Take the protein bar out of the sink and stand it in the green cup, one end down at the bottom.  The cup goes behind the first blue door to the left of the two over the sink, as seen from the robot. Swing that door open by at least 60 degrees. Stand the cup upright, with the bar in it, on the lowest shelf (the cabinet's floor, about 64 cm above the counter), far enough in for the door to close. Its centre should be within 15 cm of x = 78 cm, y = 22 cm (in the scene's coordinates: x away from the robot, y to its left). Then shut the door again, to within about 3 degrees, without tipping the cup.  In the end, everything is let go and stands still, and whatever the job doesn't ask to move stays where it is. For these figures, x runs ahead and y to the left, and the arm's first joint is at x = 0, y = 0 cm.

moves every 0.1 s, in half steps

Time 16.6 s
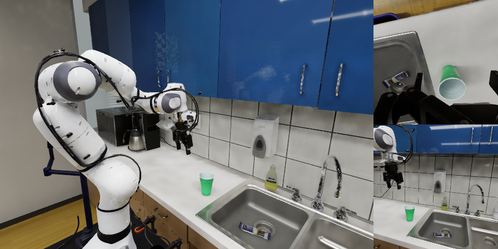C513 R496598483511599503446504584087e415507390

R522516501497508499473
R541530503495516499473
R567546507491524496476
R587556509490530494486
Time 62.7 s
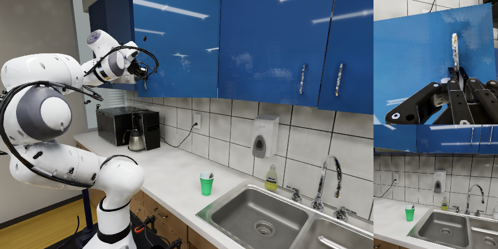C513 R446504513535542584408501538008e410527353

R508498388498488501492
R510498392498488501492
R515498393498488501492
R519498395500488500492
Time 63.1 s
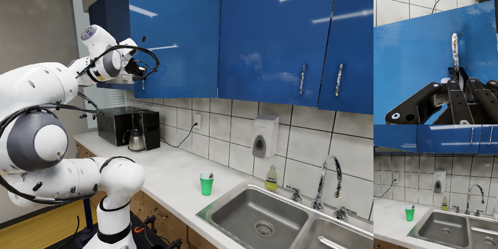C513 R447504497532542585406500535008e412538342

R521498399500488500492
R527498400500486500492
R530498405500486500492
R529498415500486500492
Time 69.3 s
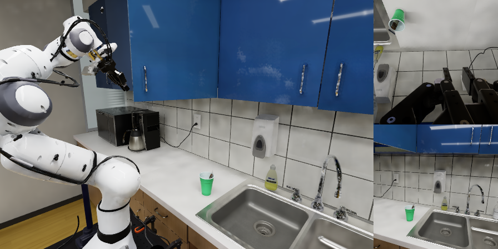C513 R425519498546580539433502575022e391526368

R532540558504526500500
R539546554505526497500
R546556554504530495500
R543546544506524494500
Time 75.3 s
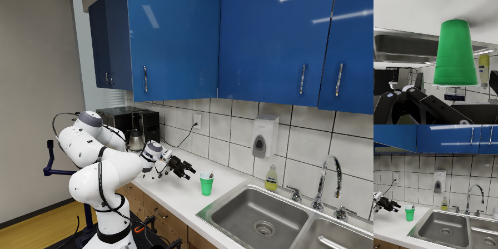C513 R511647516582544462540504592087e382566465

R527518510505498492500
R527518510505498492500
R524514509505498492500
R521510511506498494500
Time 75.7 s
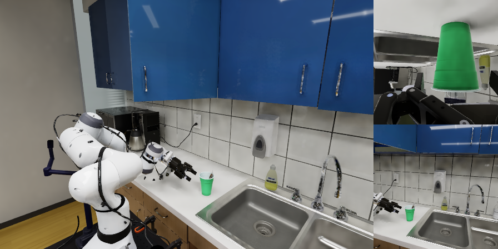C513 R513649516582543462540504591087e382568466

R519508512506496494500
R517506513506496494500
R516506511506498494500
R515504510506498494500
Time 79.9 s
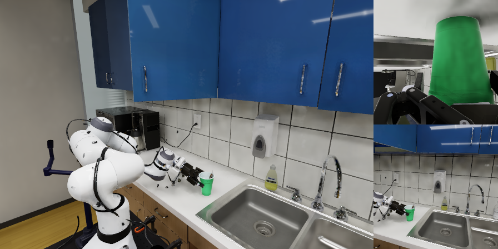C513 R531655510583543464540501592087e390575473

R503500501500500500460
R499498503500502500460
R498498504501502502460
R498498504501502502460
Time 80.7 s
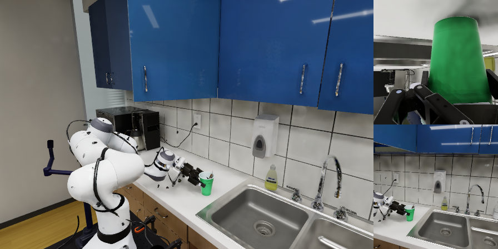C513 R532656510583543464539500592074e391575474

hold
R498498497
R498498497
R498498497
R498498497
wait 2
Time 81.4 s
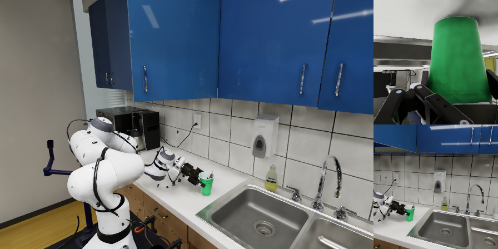C513 R532655510582543463540500592074e391575474

hold
hold
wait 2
R500474500
R500450500
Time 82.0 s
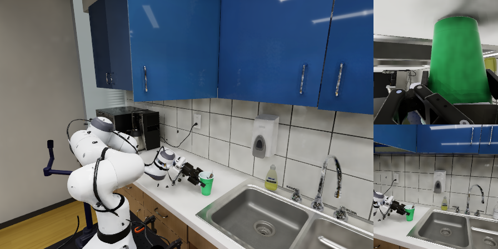C513 R532654510582543463540501591074e391574473

R497408499499494498490
R493374500499490498490
R484352496500478500490
R475346494500468500490
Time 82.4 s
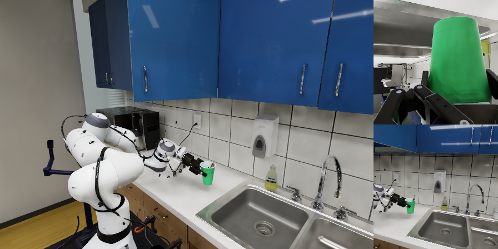C513 R533636512585542467536500593074e387568470

R469348495501460502490
R463354496499458503490
R456360501499464503490
R449364507499468503490
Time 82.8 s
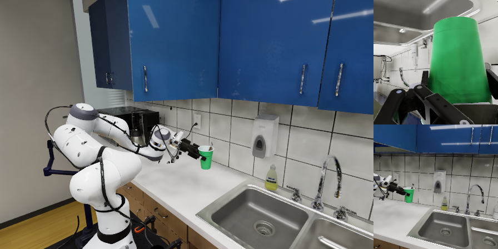C513 R529612513589542481521500598074e380555459

R443368518499474503490
R440368524501478502490
R438368525500484500490
R437366523498490501490
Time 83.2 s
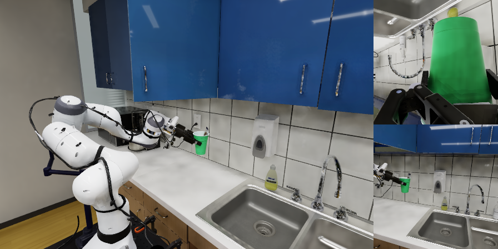C513 R522591516590543490511500599074e376546447

R435364527497494499490
R433360535
R432358538
R435356539
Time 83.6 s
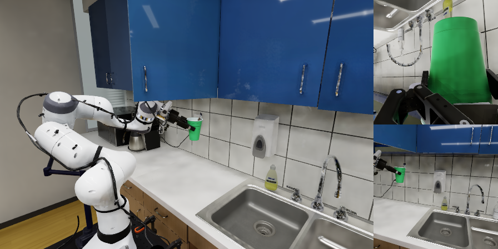C513 R512571520589544491510500599074e373541439

R435354539
R435354539
R435352539
R435352539
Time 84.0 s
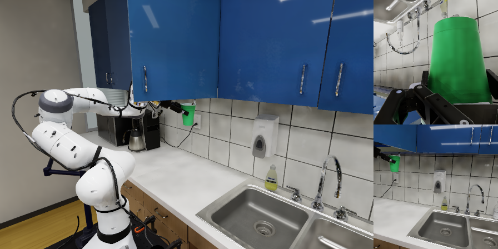C513 R503550525589544491510500600074e374539436

R434352542498496497490
R433352544
R433352552499492498490
R435352555501490497490
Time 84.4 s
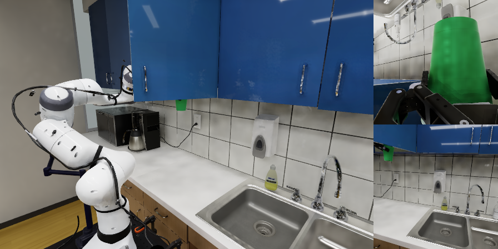C513 R493530530589544493507500600074e376535435

R437354563500484496490
R438354567500482496490
R435358574500476496490
R433360579500472496490
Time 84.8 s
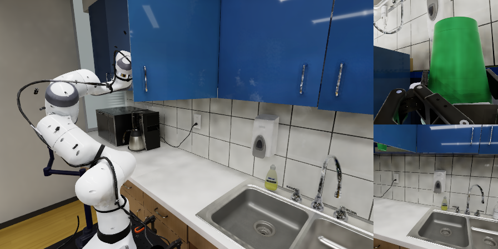C513 R484510538590544503497500600074e381530436

R435374586500468496490
R436386587499464498490
R442406583499466498490
R448420577500468500490
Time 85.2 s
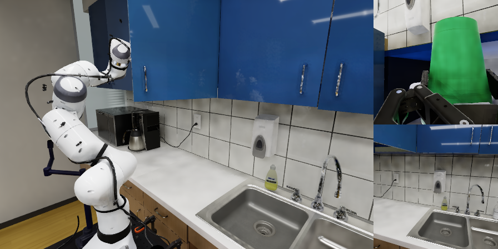C513 R476495549589543517481501598074e388526437

R459440564502474499490
R466456553502478499490
R474472539502486499490
R478484529502490499490
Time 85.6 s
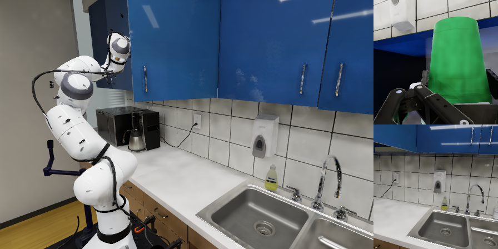C513 R473489554586544525472501596074e392523437

R484490524501494497490
R486494520
R485494518
R487494517
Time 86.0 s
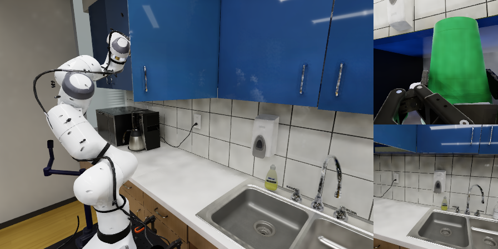C513 R472488555586544526470501595074e393522438

R488496514
R493496509
R498496504
hold
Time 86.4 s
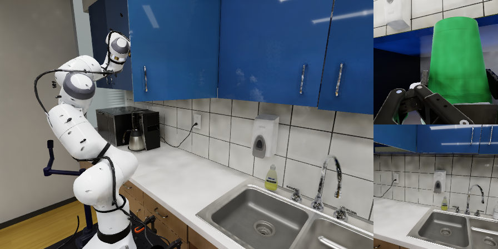C513 R471488557586543527469501595074e393523438

hold
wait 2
R523502507
R546502515
R573502524
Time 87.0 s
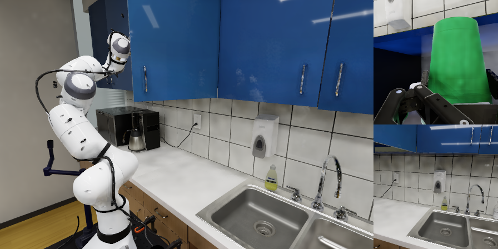C513 R474488557586543526470501596074e394523440

R589500533
R574500530
R575498532501494502490
R572496534502492503490
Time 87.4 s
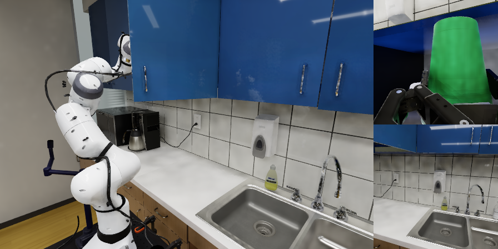C513 R487489560588542524473501596074e400523445

R558494531502492503490
R563494532502492503490
R570494535501492502490
R558494531501492502490
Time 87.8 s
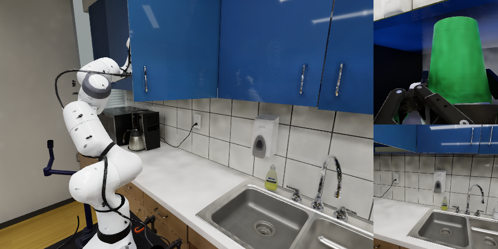C513 R498489564587542525473501596074e406523450

R566496533501492502490
R564494534501492502490
R554492533501492502490
R551494530501492502490
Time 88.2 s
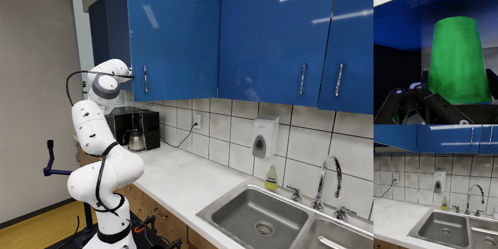C513 R509490567587542524472501596074e413524454

R541494527501492502490
R533496524503492501490
R518494519503492501490
R509500518502494499490
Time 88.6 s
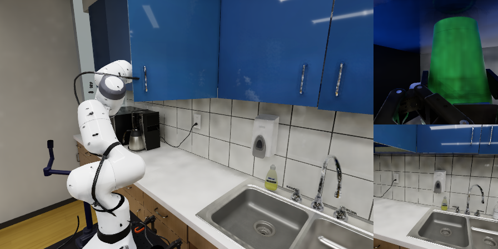C513 R516491569587543525472501596074e418524457

R500504516502494499490
R499508517502494499490
R499508514502494499490
R500512512
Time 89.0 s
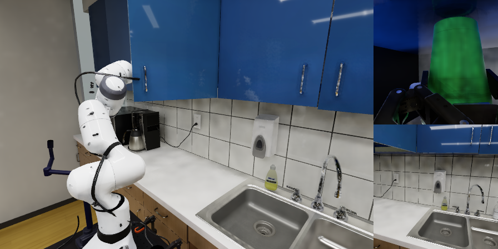C513 R516492570587543526471501596074e418525457

R501516509
R498520508
R495518508
R492514507
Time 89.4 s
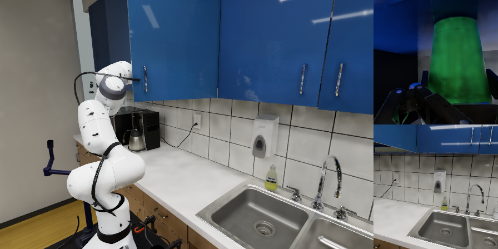C513 R517494571587543526471501596074e418525457

R490506503
R490504503
R489504502
R491504501
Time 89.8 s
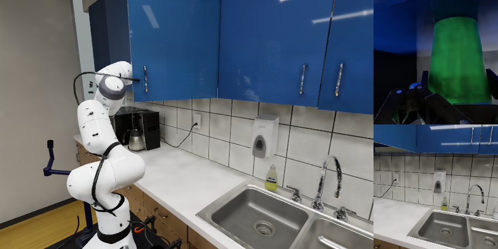C513 R517495571586542527470501595074e417525457

R491504501
R496504500
hold
R501504502501500502514
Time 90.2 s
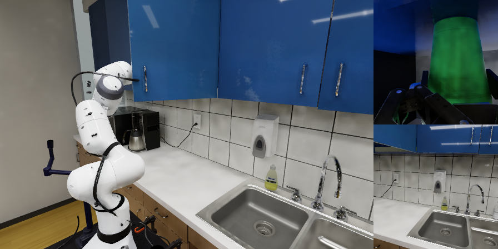C513 R516495571586542528469500595074e416524456

R501504502501500502513
R501504502498500501513
R501502502500500500507
hold
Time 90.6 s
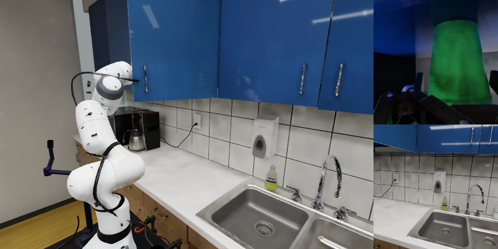C513 R516496571586543528469500595087e416524456

R500496500
R500494500
R500494500
R500494500
R500496500
R500496500
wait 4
R480498493
R457498486
R433500477
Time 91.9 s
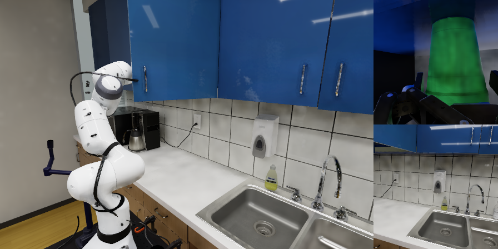C513 R513494571586542529468499595087e414524455

R417506470
R411506464
R412504457497506502500
R428506457496508500500
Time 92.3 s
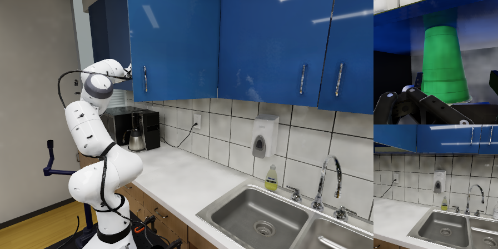C513 R499491569585542532466498594087e406523450

R429504451496508500500
R431502446495510499500
R426500442495510499500
R443504450495510499500
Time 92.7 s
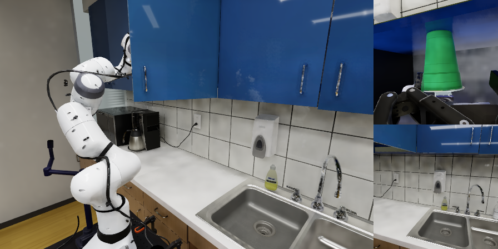C513 R487489564585542532465498594087e400522444

R445504442495510499500
R447506434495510499500
R443504424495510499500
R454508434496508500500
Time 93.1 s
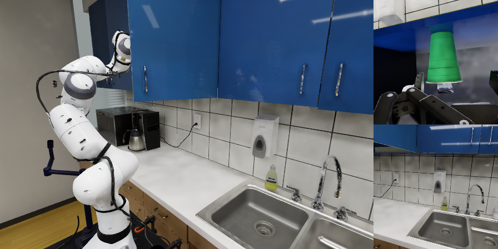C513 R478486558585542532466498594087e394522438

R454508427496508500460
R456508422495510499460
R452508412495510499460
R460512426493510500460
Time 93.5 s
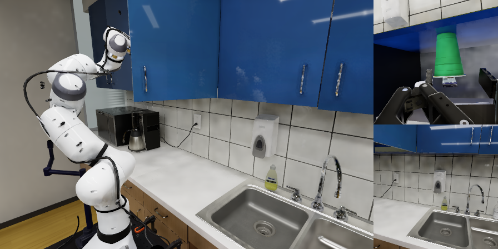C513 R469483549585542532466497594060e388523431

R458512422493508500460
R459512420492508498460
R456512410492506498460
R466514423492506498464
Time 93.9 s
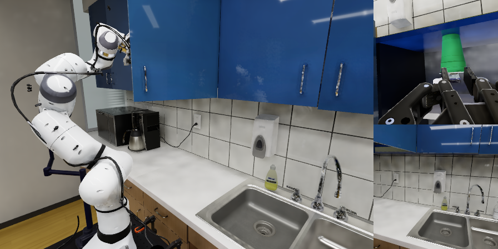C513 R461481541585542533465496594022e383524424

R465516418492502498473
R463518415489500497483
R460518405489496497492
R469522421490498499500
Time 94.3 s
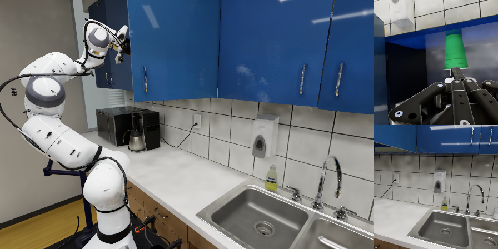C513 R454479531584541536462496593000e379525414

R467524417490496499500
R466526416490492499500
R462526409490490499500
R471528424490492499500
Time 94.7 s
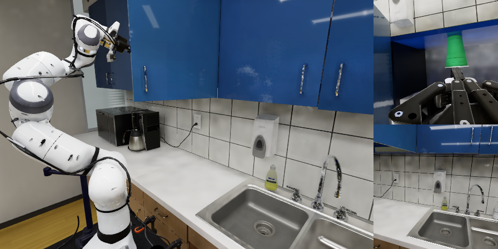C513 R447478521582540540457496590000e375528403

R467530422490488499500
R467532422490484499500
R462532416491482501500
R471532431491484501500
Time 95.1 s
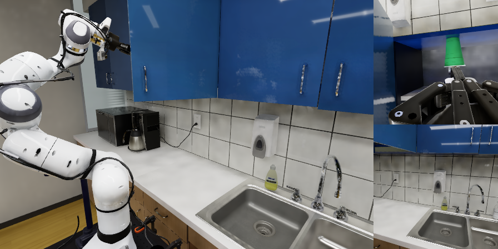C513 R440477511579540547450497587000e374531392

R468534431491482501500
R472536433491480501500
R473536435491480501500
R481536448491484501500
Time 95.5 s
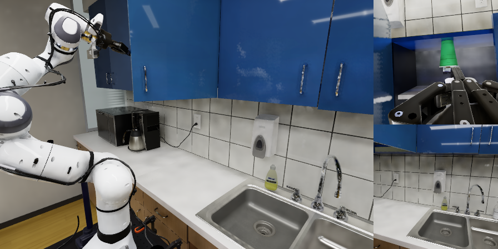C513 R434477501574540554442497582000e374534381

R486536457493486500500
R491536466491488501500
R494536471490488499500
R496534474492490498500
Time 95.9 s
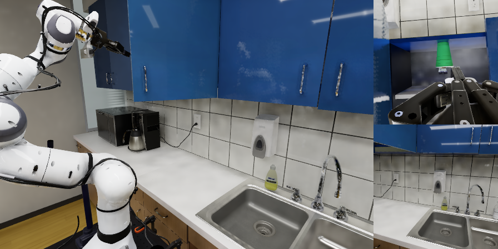C513 R431477496571540558437497578000e375537374

R496532477493490500500
R500532484493494500500
R502532487493494500500
R503532489491494501500
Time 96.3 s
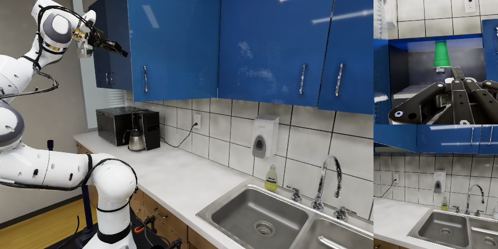C513 R429477493569540561435497576000e376539370

R502532487491492501500
R501530486491492501500
R503530489493494500500
R504532495493496500500
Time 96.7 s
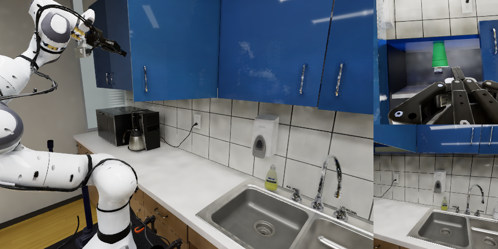C513 R428477491567540562433497574000e376539368

R506532499490498499500
R508532502490498499500
R509532504490498499500
R509530504491500501500
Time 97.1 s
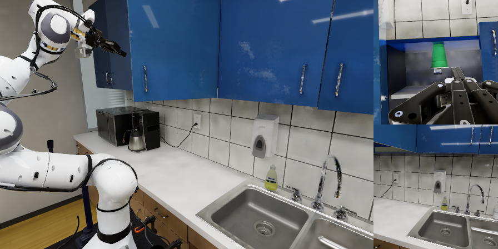C513 R428478491567540562432498574000e376540368

R508528502493500500500
R503520501
R497512499
R496504500
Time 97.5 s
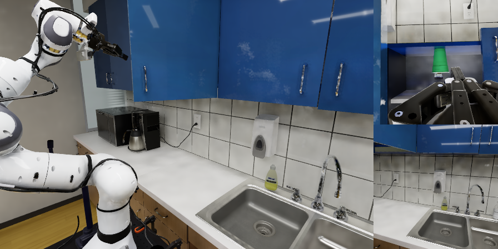C513 R429481491567542561432500574000e376540367

hold
hold
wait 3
R503498477501494502500
R505498453501486502500
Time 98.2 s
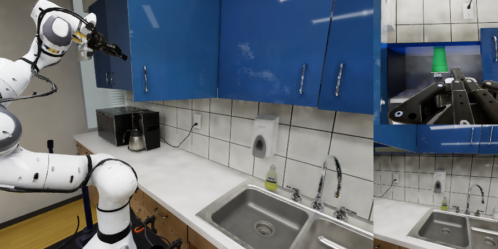C513 R429481490567542562432501573000e377541366

R506498424501478502500
R507502403501472502500
R507506394501468502500
R504510421500476500500
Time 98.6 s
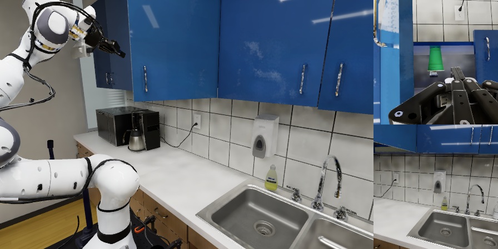C513 R430479478558542570423500564000e382545356

R505514422498478501500
R510514422497478499500
R513512416497478499500
R526510415500472500500
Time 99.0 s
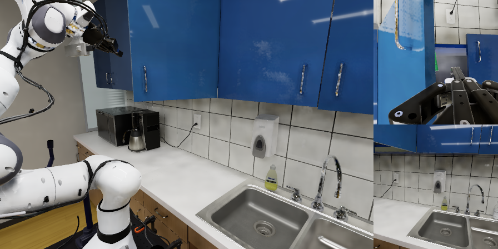C513 R431480466550541576416500555000e389550346

R538510415498468501500
R560512441498470501500
R579514469498472501500
R568514492498480501500
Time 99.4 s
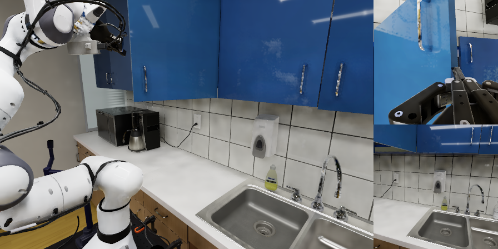C513 R439481456538542582409500542000e398554338

R573508517500486500500
R578500533501490497500
R573496536501492497500
R566494549501494497500
